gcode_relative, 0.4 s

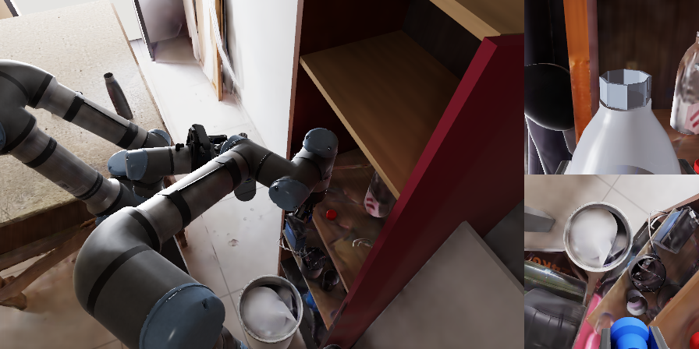R 437 -127 290, -1 0 -100, 80 59 -1, 31. L 332 65 405, 96 -3 -27, -3 -100 0, 75. Camera 113 -574 1194, 23 56 -80, 92 -39 0

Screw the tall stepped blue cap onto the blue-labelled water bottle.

T1 G91 G1 X-25.1 Y45.1 Z49.7 A-0.3 B-0.3 C12.5 S0.5
T2 G91 G1 X0.0 Y0.0 Z0.0 A0.0 B0.0 C0.0 S35.3
